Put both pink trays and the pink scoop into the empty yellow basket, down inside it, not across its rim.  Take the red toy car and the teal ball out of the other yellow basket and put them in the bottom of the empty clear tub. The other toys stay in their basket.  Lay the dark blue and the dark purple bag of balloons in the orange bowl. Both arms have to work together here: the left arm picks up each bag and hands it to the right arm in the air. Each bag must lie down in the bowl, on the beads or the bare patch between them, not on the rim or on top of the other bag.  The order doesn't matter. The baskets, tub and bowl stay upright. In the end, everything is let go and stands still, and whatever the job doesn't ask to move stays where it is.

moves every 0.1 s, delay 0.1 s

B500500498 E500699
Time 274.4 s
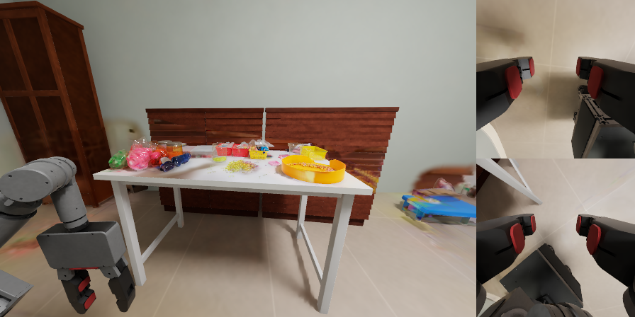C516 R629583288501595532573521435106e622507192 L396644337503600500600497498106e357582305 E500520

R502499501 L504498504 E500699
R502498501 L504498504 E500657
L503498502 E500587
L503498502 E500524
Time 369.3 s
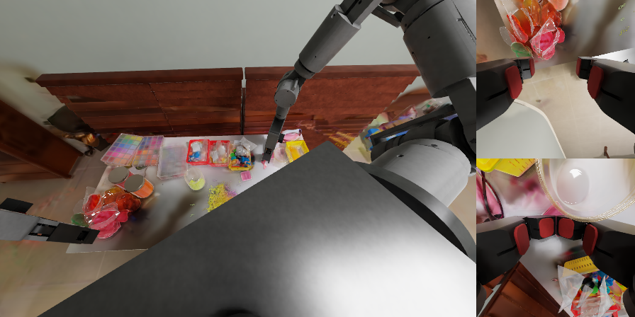C559 R547685372500600500461500408001e570512354 L376630265499600499597501477106e349560222 E468558

hold
hold
R500498500
R501497500
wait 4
R500502500
R500503500
R498502504500504500500
R497501509500509500500
R496501512500516500500
R496501513499521500500
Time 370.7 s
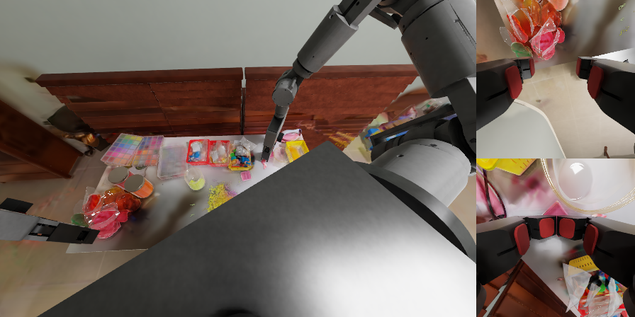C559 R546685375500600500453500412001e570513355 L376630265499600499597501477106e349560222 E468558

R497501511499523500500
R499501508500523500500
R499500507500523500500
R499500507500523500500
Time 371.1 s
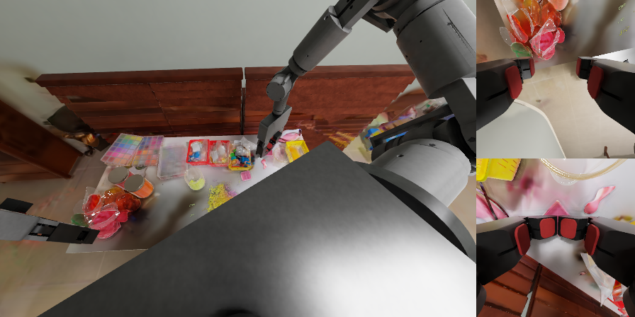C559 R545686379500600500427499432001e569515356 L376630265499600499597501477106e349560222 E468558

R499500506500523500500e490502497
R499500506500523500500
R498501507500523500500
R498501507500523500500
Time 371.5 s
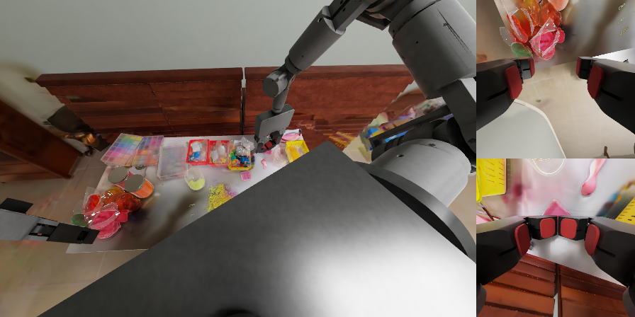C559 R544686382499600500408499460001e566516355 L376630265499600499597501477106e349560222 E468558

R497500507500522500500
R497500507500522500500
R496501507500523500500e502505504
R496501507500523500500e504506505
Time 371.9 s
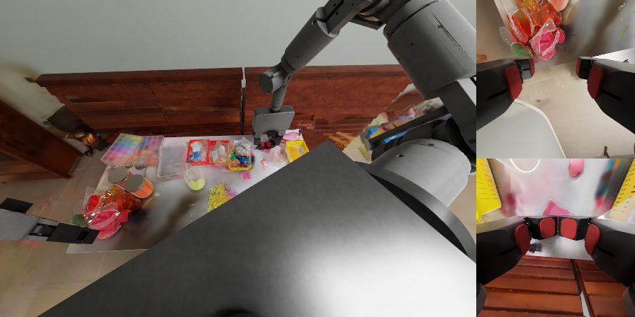C559 R543686385500600500400500493001e563517355 L376630265499600499597501477106e349560222 E468558

R496500509500522500500
R495500510499523500500
R493501512499523500500
R492501514500523500500
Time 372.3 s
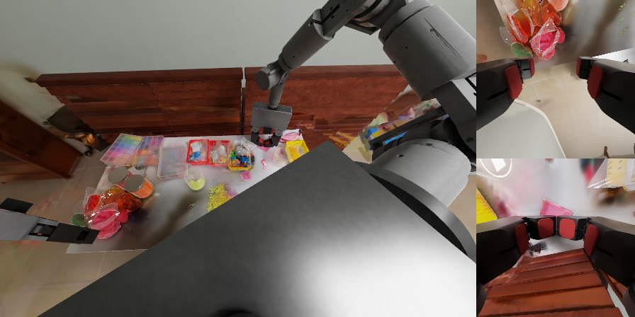C559 R541686390500600500404500526001e563520356 L376630265499600499597501477106e349560222 E468558

R490501518500521500500e500513507
R488501521500520500500e503517509
R490501524500515500500
R490501525500510500500
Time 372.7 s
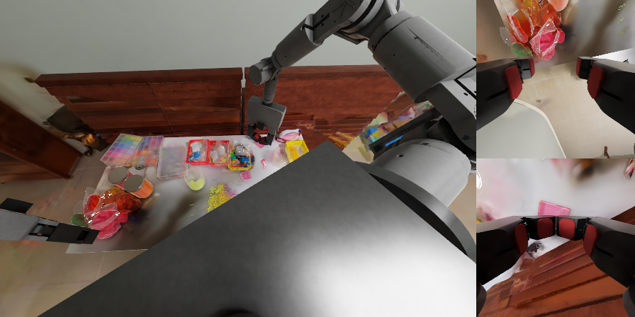C559 R536686397500600500416500553001e562526358 L376630265499600499597501477106e349560222 E468558

R491501522500506500500
R492502518499504500500
R496502509e501513505
Re504504503
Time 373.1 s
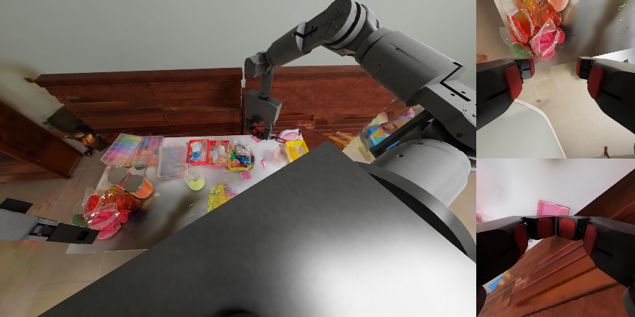C559 R533686407499600500421499561001e560533361 L376630265499600499597501477106e349560222 E468558

hold
hold
hold
R500492498500498500500
R500484498500496500500
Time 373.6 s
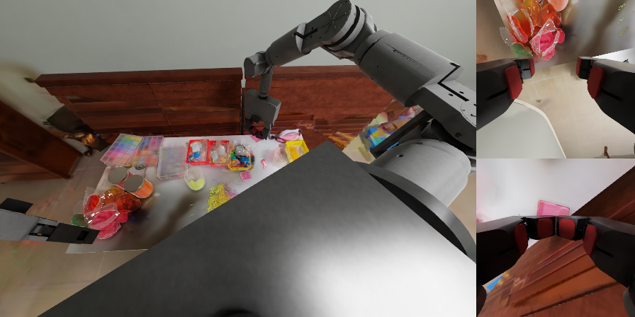C559 R532686407499600500420500560001e560534361 L376630265499600499597501477106e349560222 E468558

R500488497500482499500
R500494498500469500500
R500498497500464500500
R501498497500464500500
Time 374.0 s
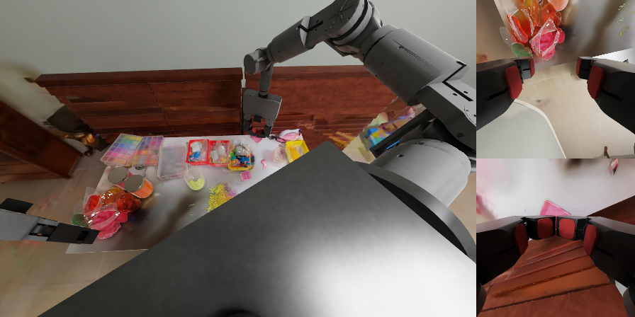C559 R532683405500600499405500532001e562531361 L376630265499600499597501477106e349560222 E468558

R500498496500464500500
R500498496500464500500
R500498497501464500500
R500498497501463500500
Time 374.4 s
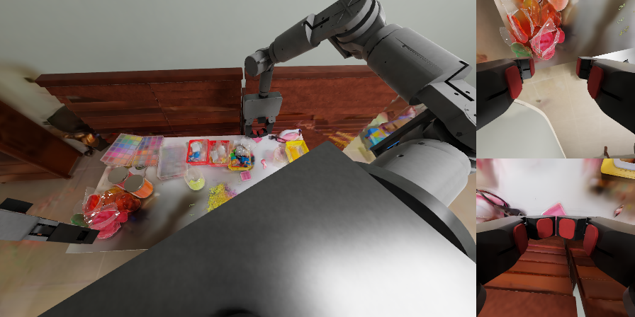C559 R532682403500600499402500479001e565530362 L376630265499600499597501477106e349560222 E468558

R500498498500467500500
R500499498500471499500
R500506498500484500500e497502500
R500511498500495500500
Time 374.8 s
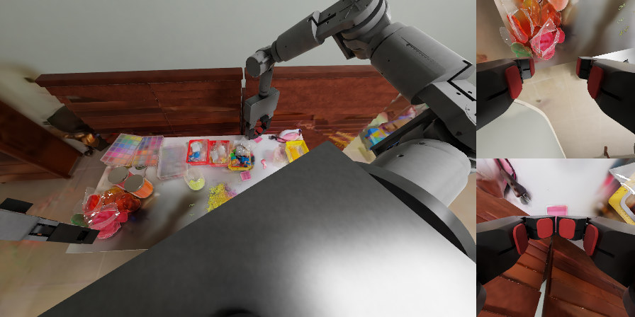C559 R532681403500600500421500439001e568529362 L376630265499600499597501477106e349560222 E468558

R501507499
R500502500
hold
hold
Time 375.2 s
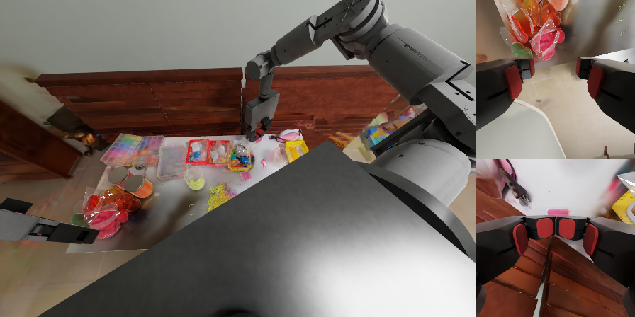C559 R533684402500600500422500438001e567530362 L376630265499600499597501477106e349560222 E468558

R500501500
R500502500
hold
R500502500
R500502500
hold
R500502500
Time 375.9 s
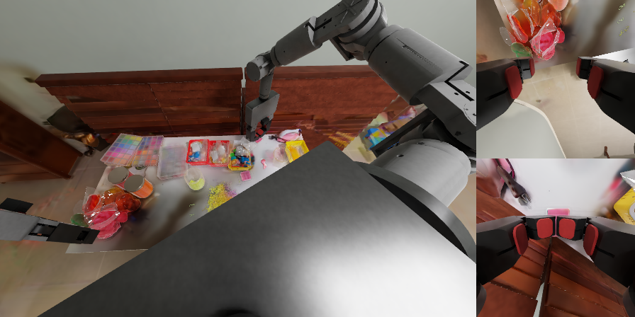C559 R533684403500600500422500438001e567531363 L376630265499600499597501477106e349560222 E468558

R500502500
hold
R500501500
R500502500
hold
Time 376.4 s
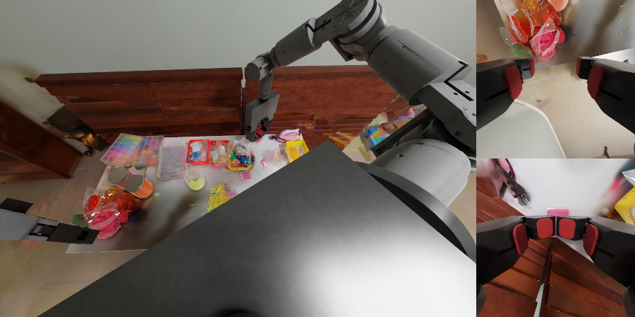C559 R533685403500600500422500438001e567531363 L376630265499600499597501477106e349560222 E468558

R500502500
R500502500
hold
R500502500
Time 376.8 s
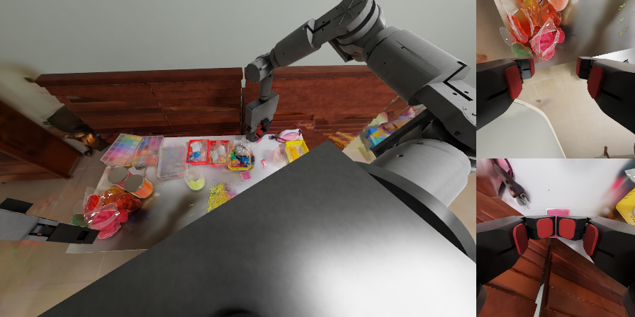C559 R533686403500600500422500438001e567532363 L376630265499600499597501477106e349560222 E468558

R500503500
hold
R500500500
hold
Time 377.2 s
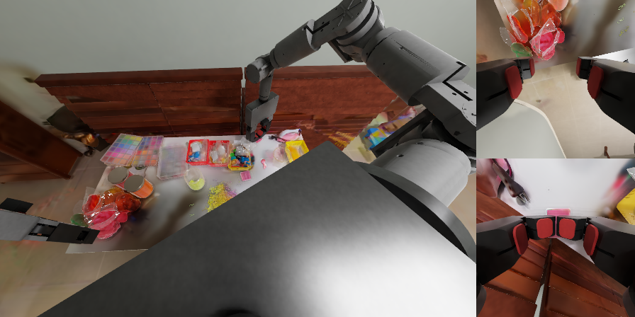C559 R533686403500600500422500438001e566532363 L376630265499600499597501477106e349560222 E468558

hold
R500499500
R500498499
R501498499
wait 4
R499501500
R498502500500502500500
R494502499500509500500
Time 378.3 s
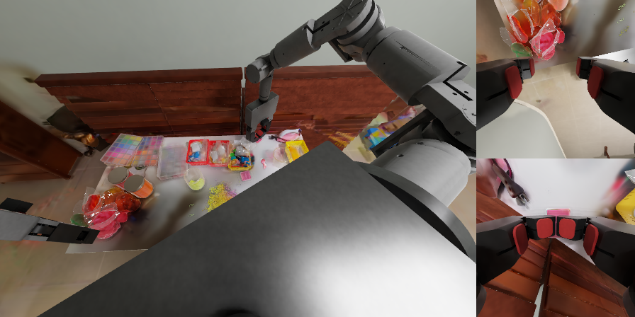C559 R533686402500600500422500437001e566532363 L376630265499600499597501477106e349560222 E468558

R489500497500515501500
R487500496499517501500
R486500497500518500500
R486501499500518500500
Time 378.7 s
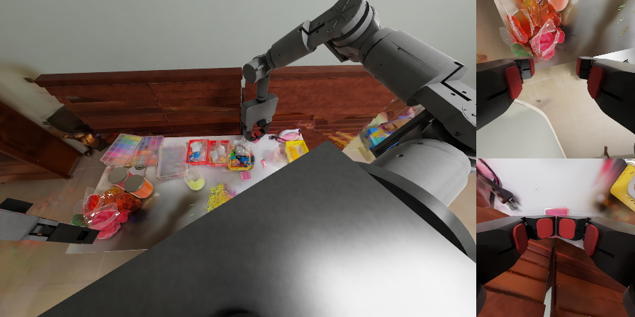C559 R529686402500600500410500456001e563532362 L376630265499600499597501477106e349560222 E468558

R486500500500518500500
R486500502500518500500
R485501503500518500500
R486501506500515500500
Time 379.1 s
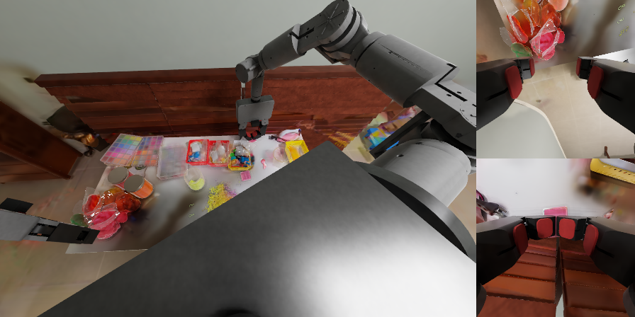C559 R523686403500600500402500481001e557535360 L376630265499600499597501477106e349560222 E468558

R487501507499513500500
R492501503499507500500
R498501499
hold
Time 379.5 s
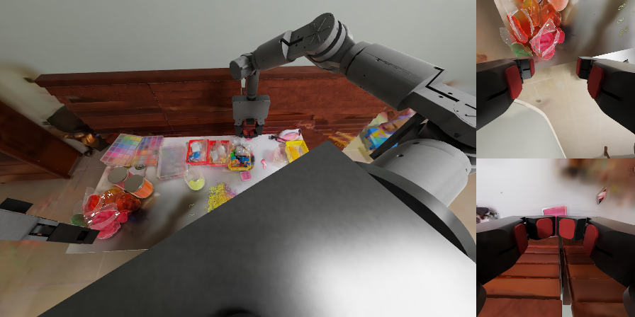C559 R519686406500600500400500496001e553540359 L376630265499600499597501477106e349560221 E468558

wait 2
R500500501500505500500
R500501503500509500500
R500501504500511500500
R500501504500511500500
